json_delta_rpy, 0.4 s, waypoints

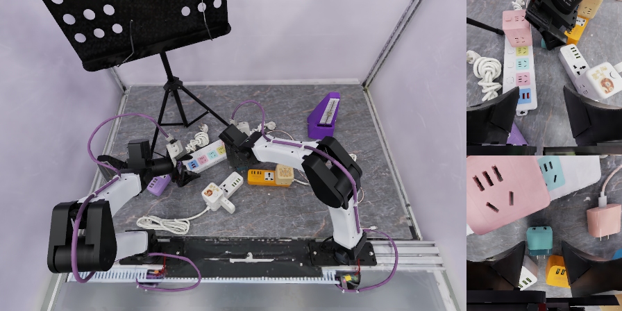R 326 6 28, 49 7 -87, 18 -98 2, 64. L 275 178 98, 39 -85 -36, -91 -42 2, 75. Camera -108 15 850, 49 3 -87, 1 -100 -3

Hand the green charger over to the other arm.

{"right": {"position": {"x": 2.1, "y": 5.8, "z": -7.3}, "rotation": {"roll": 1.3, "pitch": 0.2, "yaw": 1.3}, "grip": 0.73}, "left": {"position": {"x": 0.3, "y": 0.0, "z": 0.3}, "rotation": {"roll": 0.0, "pitch": -0.1, "yaw": 0.0}, "grip": 0.85}}
